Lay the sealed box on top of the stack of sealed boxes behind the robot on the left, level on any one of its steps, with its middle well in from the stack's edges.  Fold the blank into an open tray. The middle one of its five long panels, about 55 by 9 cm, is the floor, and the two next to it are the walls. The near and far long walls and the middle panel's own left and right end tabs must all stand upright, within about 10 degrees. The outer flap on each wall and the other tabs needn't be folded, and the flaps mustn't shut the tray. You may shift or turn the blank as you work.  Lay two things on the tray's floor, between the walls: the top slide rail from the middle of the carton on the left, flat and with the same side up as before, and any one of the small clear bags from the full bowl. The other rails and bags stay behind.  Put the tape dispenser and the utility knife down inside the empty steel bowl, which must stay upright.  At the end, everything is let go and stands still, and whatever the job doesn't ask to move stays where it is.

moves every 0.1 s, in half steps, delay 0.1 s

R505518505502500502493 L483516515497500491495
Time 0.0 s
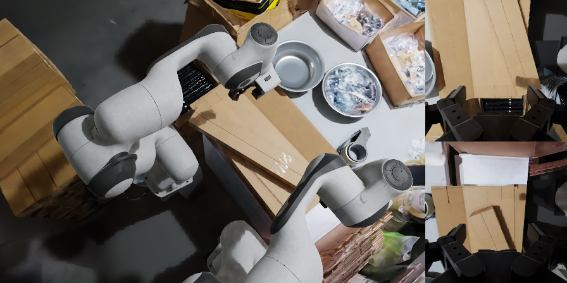C575 R599741275497600500422498437085e509658201 L530739360497600501422499438085e438659286

R508538510503502505493 L468532533497500481495
R516558515505502509486 L441558557495502469487
R518562515506502509490 L430568565494502462490
R521566520508504510480 L425576568493502458483
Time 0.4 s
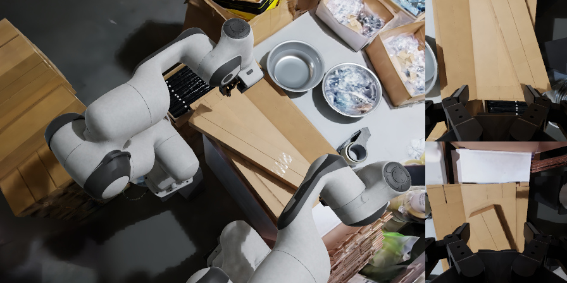C575 R601749277493600502422496438071e514656204 L522747368512599499422509438074e433661284

R521576520508504512487 L425574568494504456490
R522582522508502512476 L426578552492504454482
R524582523508502512486 L422584541492502454490
R522578522508504512474 L419590520493502450483
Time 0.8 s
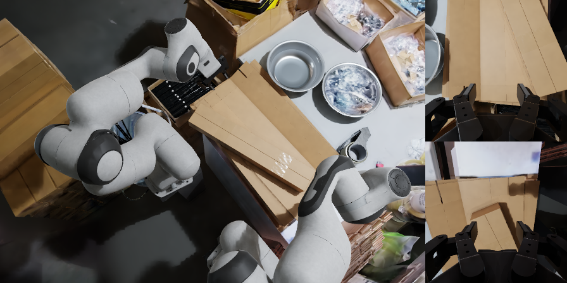C575 R605765280485599507421492440051e526652212 L506763380543590493427530438054e427664287

R522578522508504512482 L418590506493502448491
R524578525508502512478 L422590484491504448484
R522578522508502512487 L419592474491504448491
R521570520508504512478 L419592463491504448486
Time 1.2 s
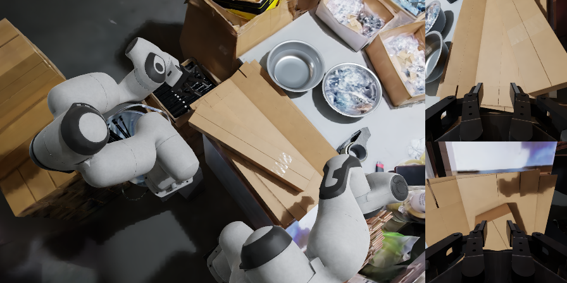C575 R609781284477597512420489441024e541651224 L490781379571570488440550437035e418668294

R521560518506504509487 L414596458491502446492e413570568
R517548517505502507484 L422588460492502452490e411582553
R514544515505502505490 L432580462493502458500e414592540
R507526507504500503493 L456554474494502475500e443564524
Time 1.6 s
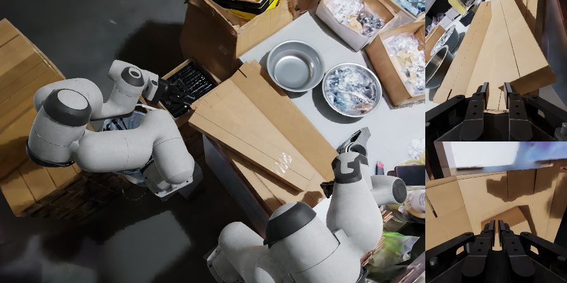C575 R612793287471594517420486442004e553653234 L478794373588545484456562435021e407676303

R504508503 L481522493497502491500
R502494502 L503494505
L502496500
hold
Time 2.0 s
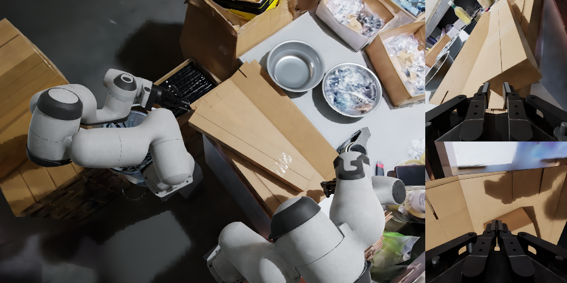C575 R613795288471594518420486442001e556654237 L474799371591539482460564435020e400683306

hold
hold
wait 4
R493524505 L511518494
R484548509 L522538488
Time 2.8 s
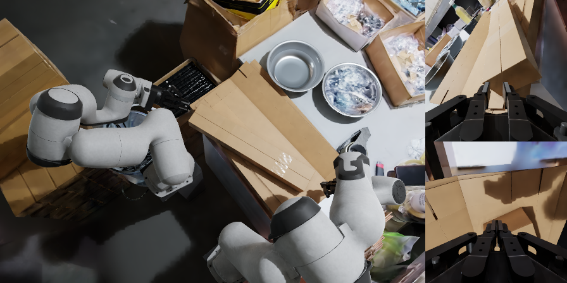C575 R613795288471594518420486442001e556655238 L474799371591538483460564434020e400684306

R479570515 L529550483
R478572519 L527548484
R483542517 L519534487
R485520514 L519526487
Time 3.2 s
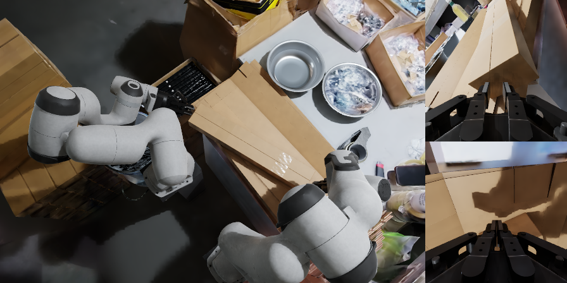C575 R608808290470594517420485442001e561657244 L479808368591538483461564434020e397689310

R488500512 L516512489
R484500509 L517506487
R484500511 L521504485
R477500514 L525502482
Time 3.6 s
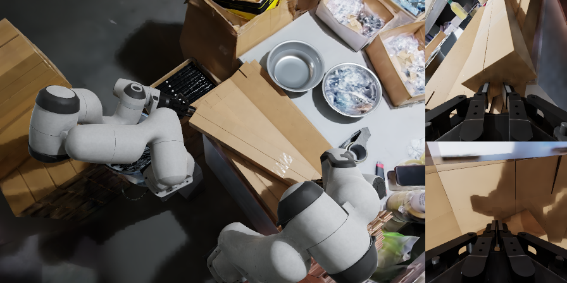C575 R607809292471594517420486442001e561658246 L481810367591538483461564434020e395691311

R477500514 L524502482
R477502514 L524502482
R477502514 L524502482
R477502514 L524502482
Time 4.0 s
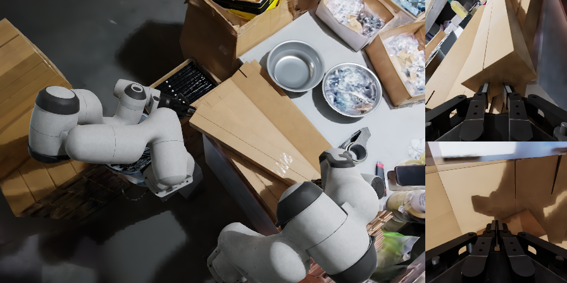C575 R607809292472595517419487442001e561658245 L481810367591539484461564434020e396691311

R477502514 L524500482
R477502514 L524500482
R477502514 L522500481
R477502514 L522500481
R477492514 L522492481
R479484513 L521482483
R478474510501502504499 L523474484491504503500
R474468508501502504499 L523466486485506505500
R471470503501504506499 L526466490471508513500
R470476499501504506499 L529470495460510519500
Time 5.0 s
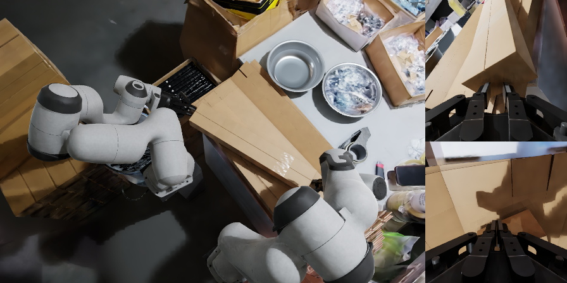C575 R606805291473595518418487444002e558656242 L481807368588543481457557430020e399686312

R470478499501504504499 L533474496455512523500
R468478498501506504499 L531474497455512523500
R467478500501506504499 L528476493455510523500
R467482500503506505499 L526478490456508521500
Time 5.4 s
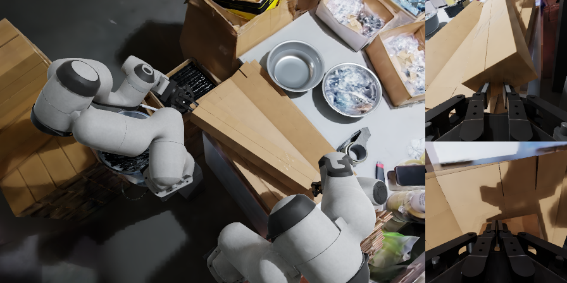C575 R605801288474595519416487448002e554654238 L483804370578551463445526420020e409676326

R469484501501506504499 L530480493455508523500e534492559
R469484503501504504499 L527484495455508523500
R467488502501504504499 L527486495457510525500
R467490500503506507499 L528488493457510525500
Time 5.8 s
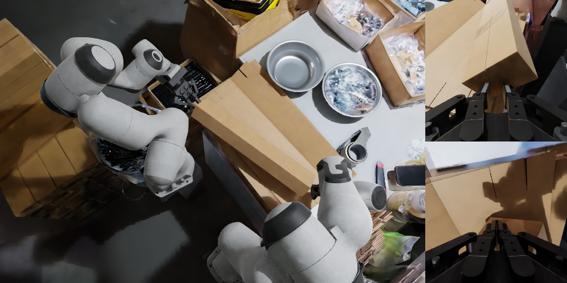C575 R603799286475595520413487452002e551653234 L485801373566552446441491420020e417674337

R467492500503506505499 L528490493457510525500
R469494505503506505499 L526492492457508525500
R466496506501504504499 L525496494457506527500
R466498506501504504499 L527496495456508529500
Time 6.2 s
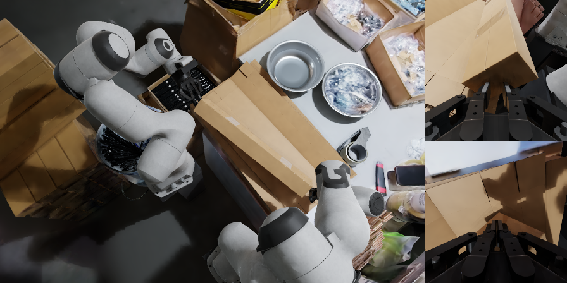C575 R601799282476595521411487456002e549652232 L487801374552548429443457430020e422678351

R467506504503506505499 L531502497451510534500
R463514502503508505499 L533508500446510539500e525576588
R466516506503504505499 L529510497466506522500e512560557
R475512518 L522506492487502502500
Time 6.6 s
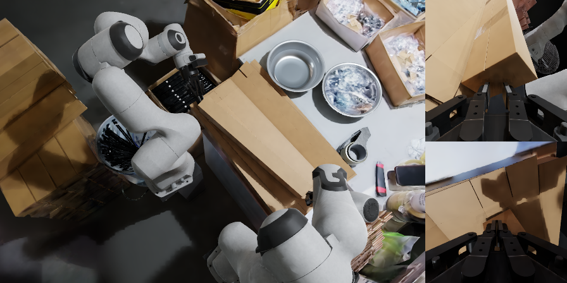C575 R599802279477595523409487461002e549652231 L490804377536536414456425451020e427688365

R484506524503498505499 L507494483
R487506518 L506498487
R486504512 L514500488
R484502511 L514500490
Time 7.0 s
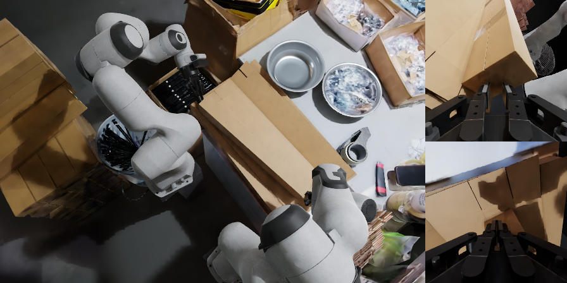C575 R599803280477595523409487461002e550652233 L490805377537534413456424452020e426691367

R484500511 L514498488
R484500511 L512498488
R484500511 L512498488
R484500511 L512498488
R484500511 L512498488
R484500511 L512498488
R503492496 L492490509
R520482479501496504499 L471484527498500502500
R532466479502476498499 L460472530506488534500
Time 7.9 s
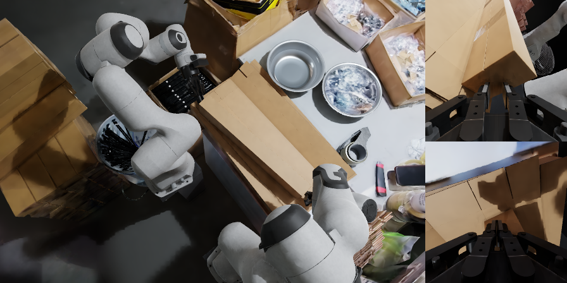C575 R599803279476594523409486460002e550652232 L489804378537533413456424453020e428690366

R533456486501460492499 L462466520517476566500
R518452503500450490499 L483458491525474578500
R513450506500442488499 L497462483525472579500e594372403
R515450509502440488499 L497472485525470579500e602400406
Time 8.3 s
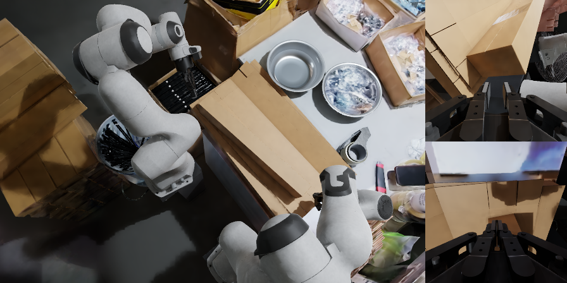C575 R605794277475595516426492433002e547651227 L482797382529558424503420440020e439672354

R514450511500442488499 L488472486523470577500
R522458512500442488499 L486468487523472579500
R526462515500440488499 L492466488523472579500
R536470514502440490514 L498468489525470578500
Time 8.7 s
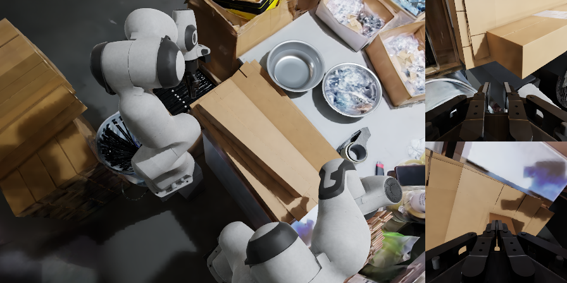C575 R609784280479598506462498408002e543651224 L480791380503580439557449436020e461656335

R544476516500440490500 L496470487527468578500
R553486520500440490507 L511474484532464573500
R561494523500440490500 L528474481537460567500
R567498522502440490504 L545476477544458561500
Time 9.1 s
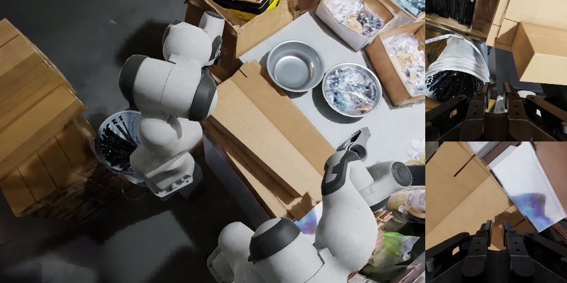C575 R618780283486599499507500400013e545651227 L482785378471584454587503451020e481653318

R573500521502440488507 L557478476549456557500e612532384
R577504524502440488512 L577480467554452548500e613550366
R577506526500440490505 L584482462557452543500
R579506526500440490511 L599484444554452526507
